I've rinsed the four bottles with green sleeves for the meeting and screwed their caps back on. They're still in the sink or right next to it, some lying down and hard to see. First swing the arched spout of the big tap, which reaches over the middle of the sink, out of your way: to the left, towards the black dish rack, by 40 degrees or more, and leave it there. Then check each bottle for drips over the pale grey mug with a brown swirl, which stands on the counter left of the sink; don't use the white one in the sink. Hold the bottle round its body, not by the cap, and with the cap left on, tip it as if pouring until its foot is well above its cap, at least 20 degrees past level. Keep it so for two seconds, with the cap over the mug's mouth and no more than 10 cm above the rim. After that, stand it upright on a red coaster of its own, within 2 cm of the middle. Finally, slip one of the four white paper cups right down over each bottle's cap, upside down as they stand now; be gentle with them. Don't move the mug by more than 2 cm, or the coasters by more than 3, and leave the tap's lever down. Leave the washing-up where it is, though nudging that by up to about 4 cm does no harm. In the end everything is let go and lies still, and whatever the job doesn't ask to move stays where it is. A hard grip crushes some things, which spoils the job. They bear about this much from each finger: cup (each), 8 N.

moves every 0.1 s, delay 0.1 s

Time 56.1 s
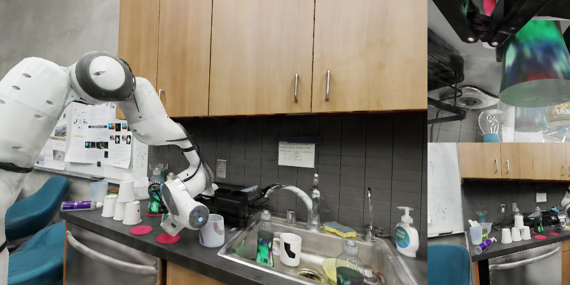C500 R454571483457519588590500544062e428464377

R504498515502499502490
R503498513
R502498510
R501498506
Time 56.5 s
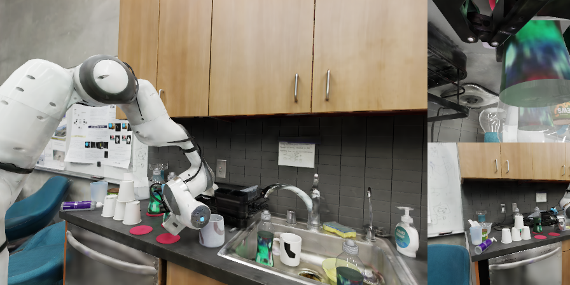C500 R455571486456518588590500545062e429465378

R500498502
R500498499
R499498498
R499498498
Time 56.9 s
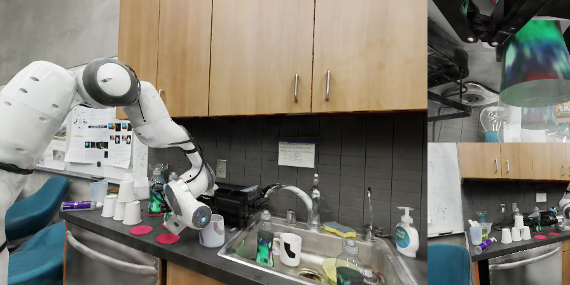C500 R455571488456517588590501545062e430466379

R499498498
R499498498
R499498497
R499499497
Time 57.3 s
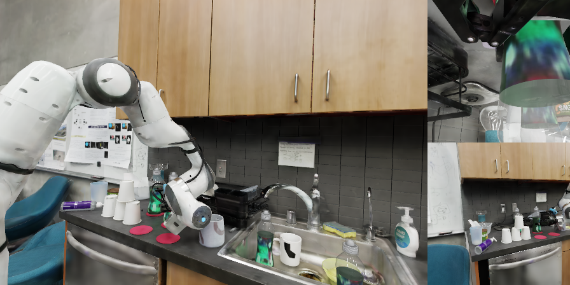C500 R455571488456517588589501545062e430466379

R500499497
R500499497
R500499497500500500526
R499499497500500500527
R499499498500500500526
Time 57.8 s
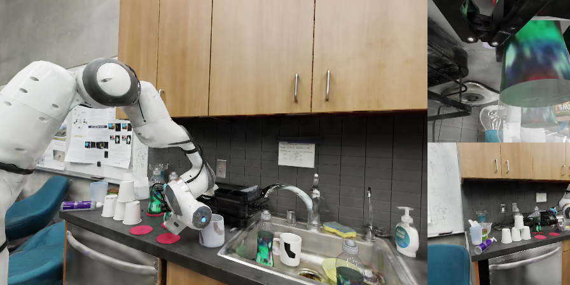C500 R455571487456516588589501545065e430467379

R499499498500500500519
R500499498500500500511
R500499498
R502498495
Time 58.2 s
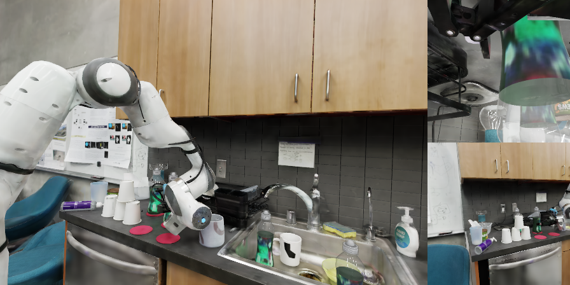C500 R455571487456516588589502545088e430466378

R503498493
R508496483
R512495474
R516493464
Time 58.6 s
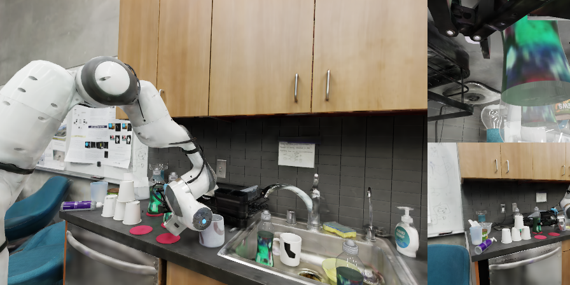C500 R457570485456516589590502544088e430466377

R518492459
R523489461496501497500
R527487465493503495500
R530484474491503495500
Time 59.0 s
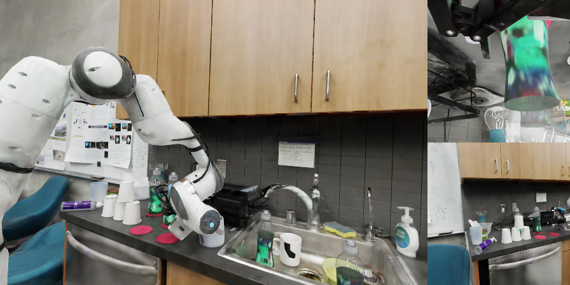C500 R464569473458517589590501543088e430464373

R533482480490504494500
R537485485489504494500
R540487488489504494500
R544489491490504495500
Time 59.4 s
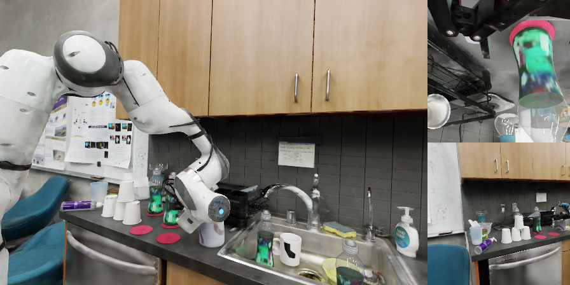C500 R474562466462524589592500539088e426460368

R547491493491505495500
R549495493491505496500
R550497493492505497500
R551500493492505498500
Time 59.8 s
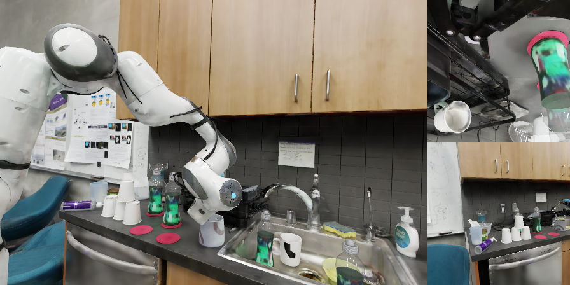C500 R486557463468531589594500534088e425459366

R553503494493505498500
R554508494493505499500
R555512495494505500500
R556517495494505500500
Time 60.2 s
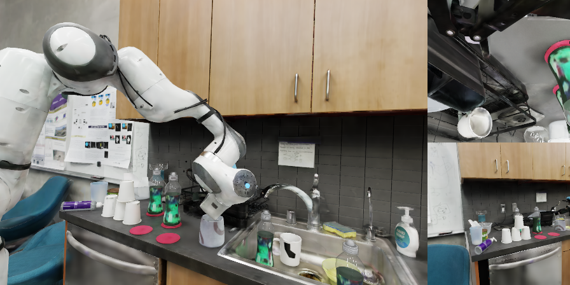C500 R499554458474535590596501528088e427460365

R556520495495505501500
R556523495495505501500
R556524496495505501500
R555526496495505501500
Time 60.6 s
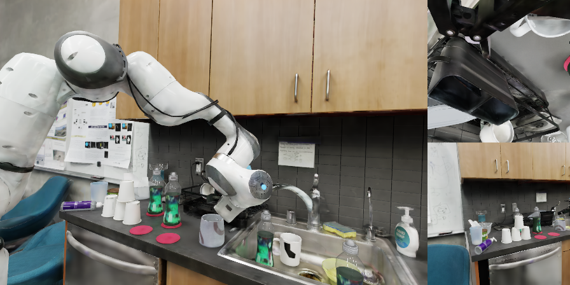C500 R513556455479537590598503522088e433463366

R554528497495504500500
R553531497495504499500
R553533497495504499500
R552535498495505498500
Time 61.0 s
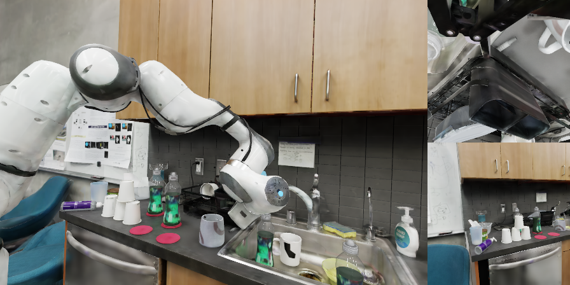C500 R526561451484539591599504516088e440469367

R552537499494505498500
R551538500494505497500
R551539501494505497500
R539531503495503498500
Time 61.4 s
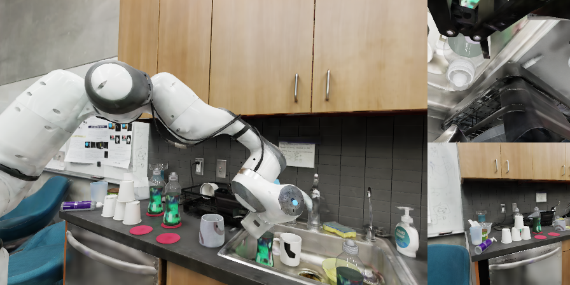C500 R538568449489542590599504510088e446476369

R536530503496503498500
R534529503496503497500
R534529503496503497500
R527524504497502498500
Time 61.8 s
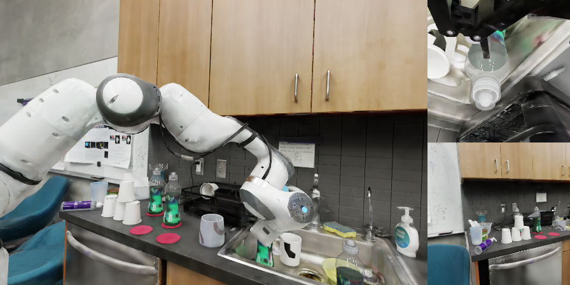C500 R546574448492545589600502507088e451482370

R525523504497502498500
R523521504497502498500
R522520504497502498500
R520520504497502498500
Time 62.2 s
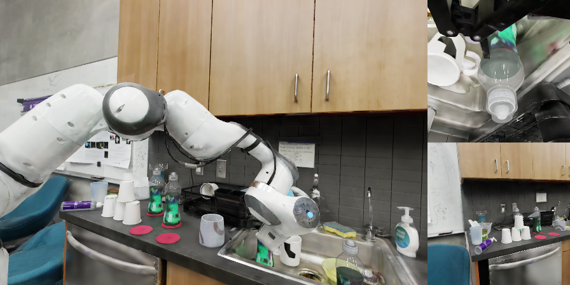C500 R551578447494546589600502506088e454486370

R519519504498502498500
R518519504498502498500
R518519504
R518518505
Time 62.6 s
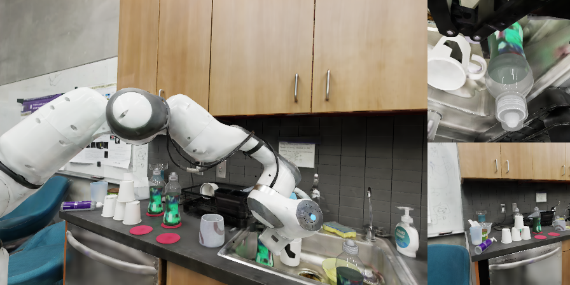C500 R554580447496547588600501505088e455488371

R515516505
R513514505
R511513505
R510511505
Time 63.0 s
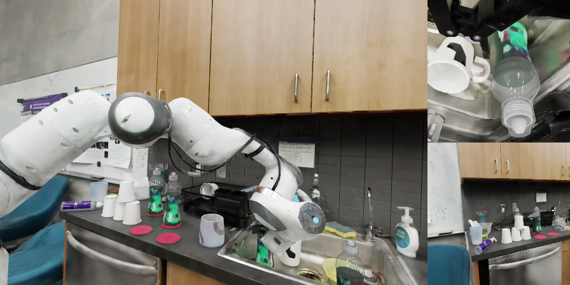C500 R555581447496547588600500504088e456490371

R509511505
R509511505
R507511505
R505508505
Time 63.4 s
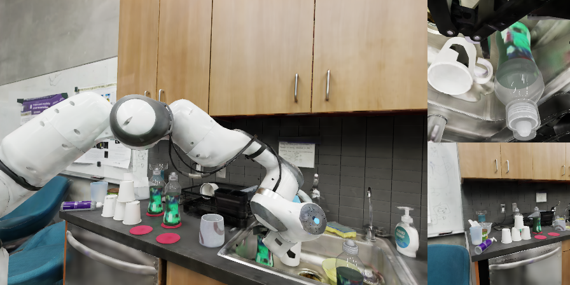C500 R557583447497548588600500504088e457491371

R502504504
R501501503
hold
R499498500
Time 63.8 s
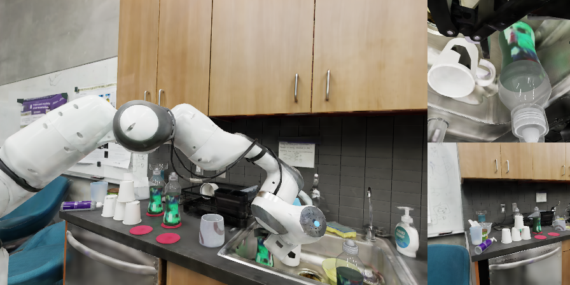C500 R558585448497548588600500503088e458494372

R498499499
R498499499
R498499499
R498499499
R498499499
R498499499
R498499499
R498501502
R498503505
R497508514
R497513522
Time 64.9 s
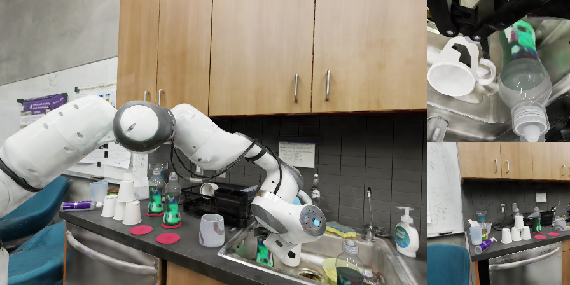C500 R558584449497548588600499503088e458494372

R498518531
R500522536
R503521535
R506520532
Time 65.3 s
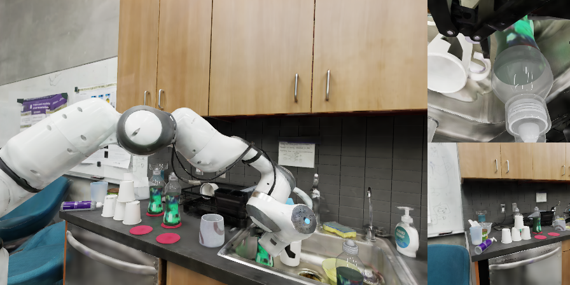C500 R555588457496549587600500504088e458496375

R508516526
R509513521
R509509516
R509507514
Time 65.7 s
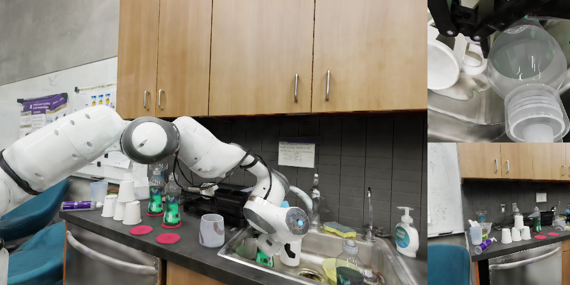C500 R555593464496550587600500504088e458500378

R508505510502501500460
R508504507502501500460
R507503505502501500460
R507503504502501500460
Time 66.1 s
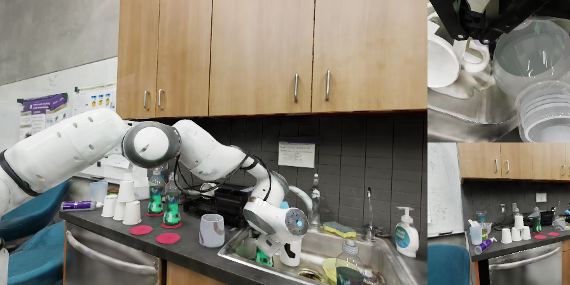C500 R556594466496550587600500504072e459503379

R506503504501501500461
R506503504501501500461
R505499501501501500462
R503496498
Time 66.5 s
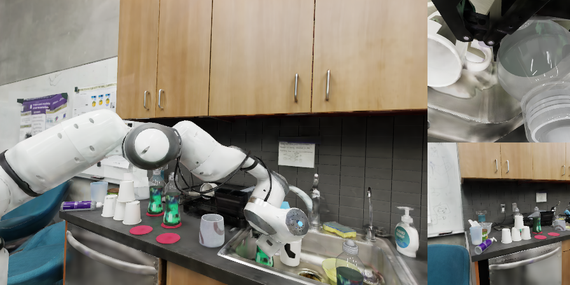C500 R556594467497549587600500504068e459503379

R500484493
R499472490500500501490
R497453485500500502490
R494437481500499503490
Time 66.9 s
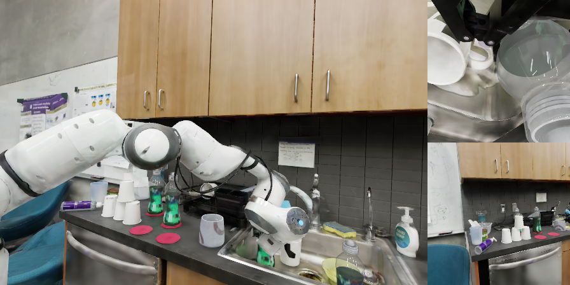C500 R558591467498549587600500503068e459502379

R488427476500498504490
R482424473499497505490
R478425471499497506490
R476427470499497506490
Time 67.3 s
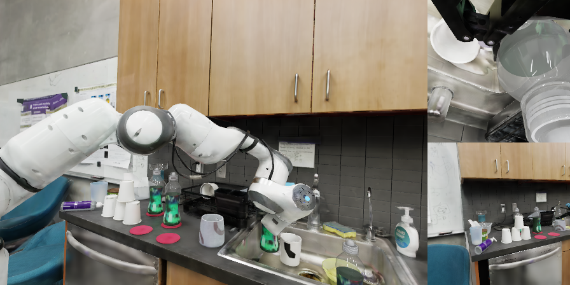C500 R560572463498548588600501501068e456494376

R476450476499497505490
R478471481498497504490
R479490486498497504490
R480500490499497503490
